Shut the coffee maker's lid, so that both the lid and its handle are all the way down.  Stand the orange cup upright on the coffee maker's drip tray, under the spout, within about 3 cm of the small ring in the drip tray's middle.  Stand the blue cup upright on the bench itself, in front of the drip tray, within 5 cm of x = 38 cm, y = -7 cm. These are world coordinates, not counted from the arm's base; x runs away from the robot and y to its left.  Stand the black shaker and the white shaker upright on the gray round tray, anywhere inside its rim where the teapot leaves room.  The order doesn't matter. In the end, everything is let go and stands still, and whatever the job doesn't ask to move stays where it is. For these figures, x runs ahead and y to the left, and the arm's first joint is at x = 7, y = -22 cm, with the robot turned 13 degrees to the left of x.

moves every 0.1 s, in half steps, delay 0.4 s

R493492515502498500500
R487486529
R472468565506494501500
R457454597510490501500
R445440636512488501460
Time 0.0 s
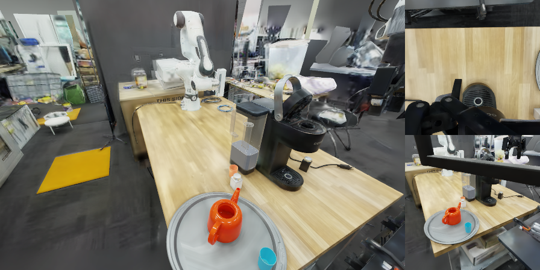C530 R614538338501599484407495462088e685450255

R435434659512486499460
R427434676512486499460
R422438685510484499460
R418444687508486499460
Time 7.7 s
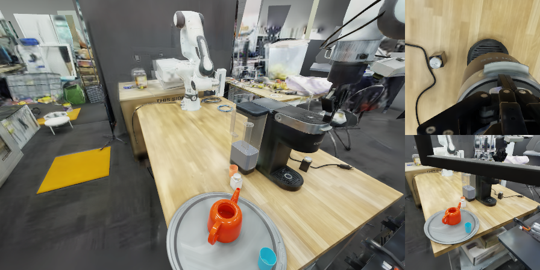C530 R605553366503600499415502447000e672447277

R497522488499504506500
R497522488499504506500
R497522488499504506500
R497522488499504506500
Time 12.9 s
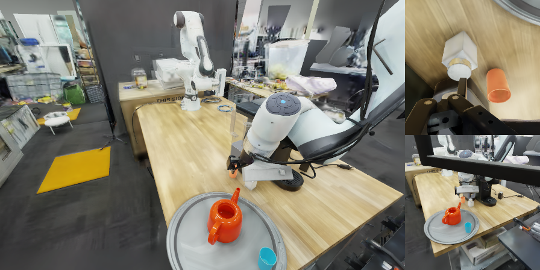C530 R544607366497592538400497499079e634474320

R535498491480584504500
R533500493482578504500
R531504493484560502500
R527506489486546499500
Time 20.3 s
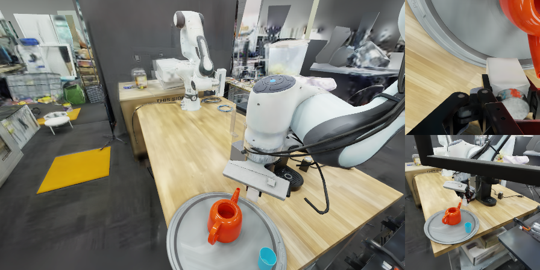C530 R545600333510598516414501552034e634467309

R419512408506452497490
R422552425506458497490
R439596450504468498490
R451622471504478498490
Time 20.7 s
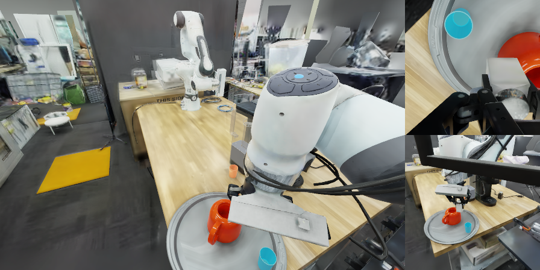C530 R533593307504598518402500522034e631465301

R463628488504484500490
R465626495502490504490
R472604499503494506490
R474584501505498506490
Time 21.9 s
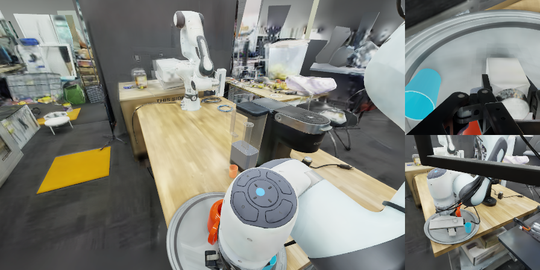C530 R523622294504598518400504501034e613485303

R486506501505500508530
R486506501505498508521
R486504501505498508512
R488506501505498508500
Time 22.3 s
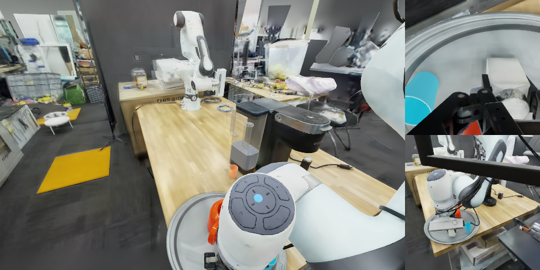C530 R523624294504598518400504501043e612486302

R490506501505500506500
R496504498
hold
hold
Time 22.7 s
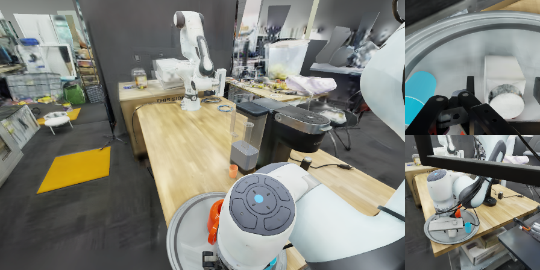C530 R522624295502598519400502500064e612486302

hold
hold
hold
hold
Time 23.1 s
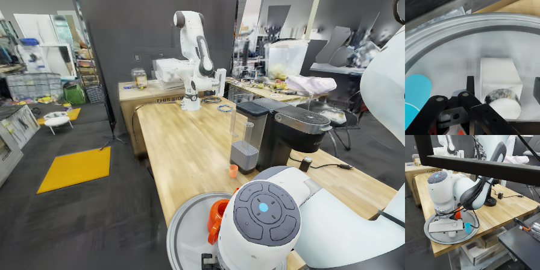C530 R521625294500598520400500500064e611486302

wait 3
R500482502500500500517
R502468502500500500517
R512436503498504500514
R522408502496510498500
R553398503488522497500
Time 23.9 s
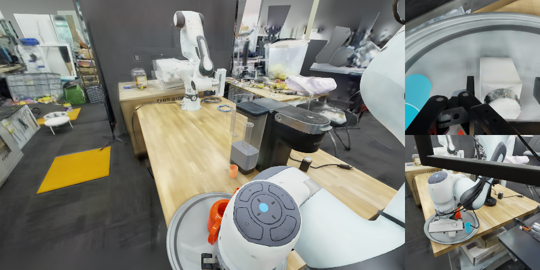C530 R521625294500598521400500500066e611486302

R583400506483530496500
R622424510480544496500
R646448514476554496500
R648478510474556501500
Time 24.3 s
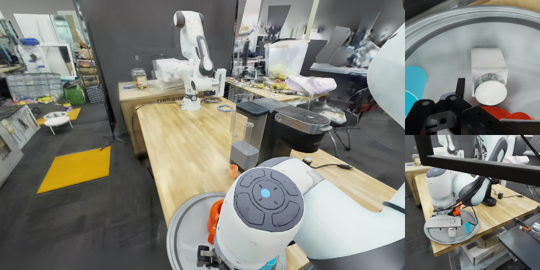C530 R519616295498598519400497505082e615481302

R641496506476554502500
R610512499482540502500
R582518492486528501500
R551512485492516501500
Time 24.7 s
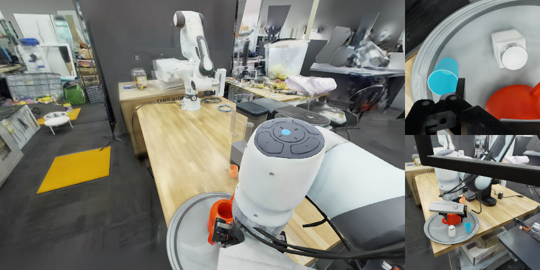C530 R530608298501599510403498525082e623472303

R531502485494510501500
R521494488496506500500
R517492492498506498500
R517490492
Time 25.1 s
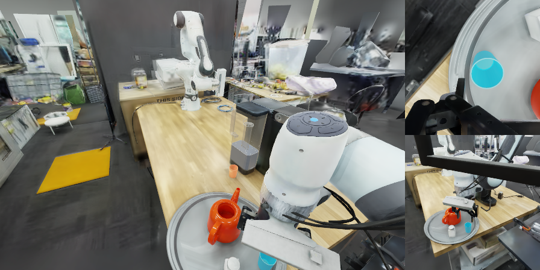C530 R544611300500600502409499542082e630467305

R517490492
R516492494
R512492495
R506496495
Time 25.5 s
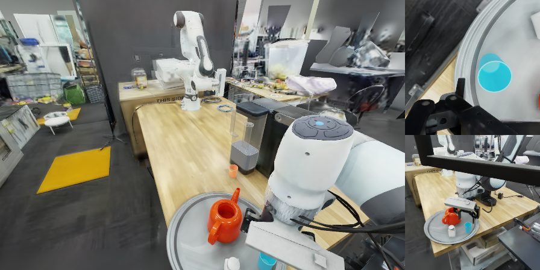C530 R545612299500600501410499544082e631467305

R502498498
hold
hold
hold
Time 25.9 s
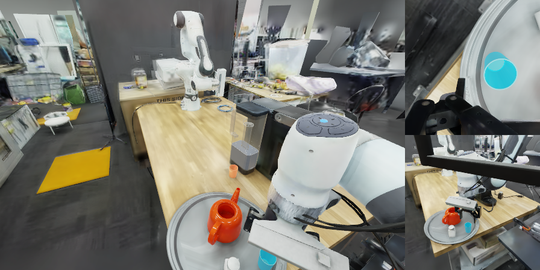C530 R547611299500600500411500547082e632466304

R498516500
R494528501
R494550501
R490572501
R486578501
R482576502
R478566504
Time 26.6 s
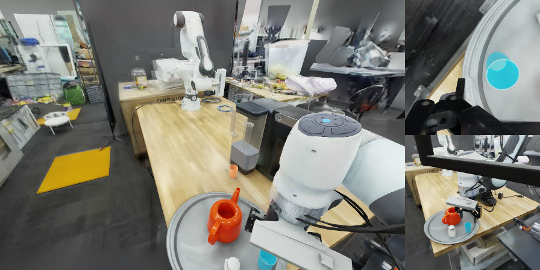C530 R547611298501600500412500547082e632466304

R476556504
R477544506
R478534506
R478528506
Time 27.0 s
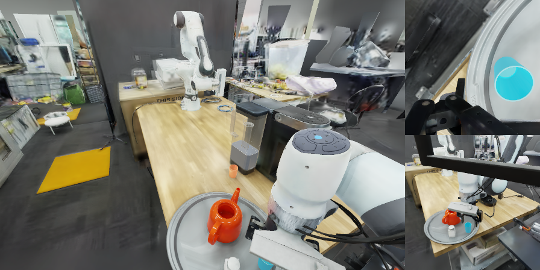C530 R549618298502600499411502546082e628469305

R480522506
R480520506502500504460
R482520506502500504460
R482520506502500504460
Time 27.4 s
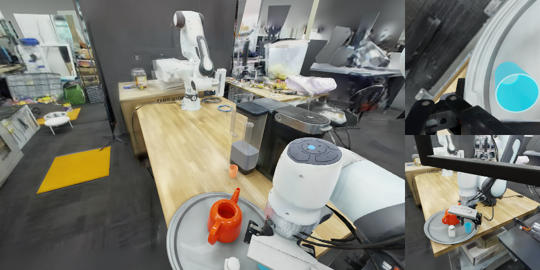C530 R548622298502600498411503546082e626472306

R484520504502500504460
R488514501502500502460
R494508501502500502460
R496502500500500500460
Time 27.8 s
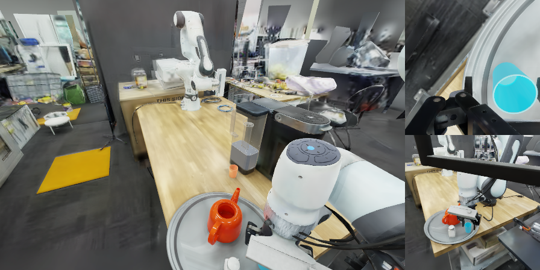C530 R547623298501600499411502546058e625473307

R500504500500500500460
R500504500500500500460
hold
hold
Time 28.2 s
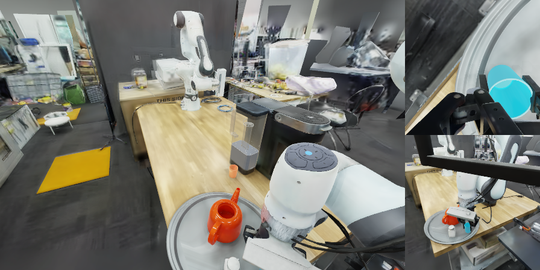C530 R546625298500600500411500546040e624474307

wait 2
R502496500
R502490500
R502474500
R502460500
R504450500
R506442499
R512448499
R518456500
R524466500499498494490
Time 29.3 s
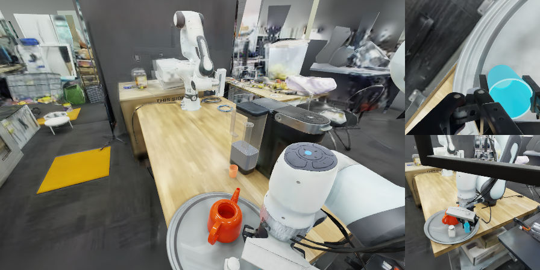C530 R545624298499600500411499546040e624474306

R528472497497498494490
R528474497497498492490
R528474497497498492490
R524476500
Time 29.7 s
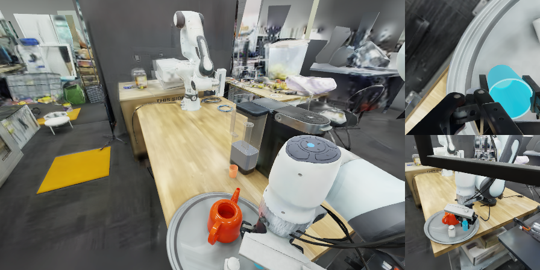C530 R543620299497600501411497546040e625472306

R516480500
R510488501
R504496500
hold
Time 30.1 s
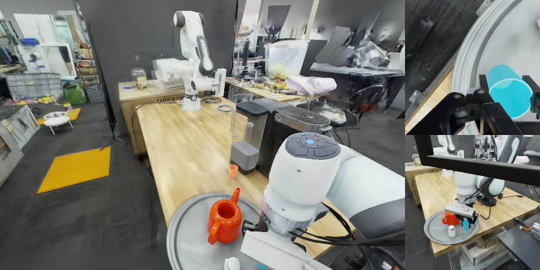C530 R545619298500600499411500546040e626471306

R498506500
R496506500
R496506500
R494504501
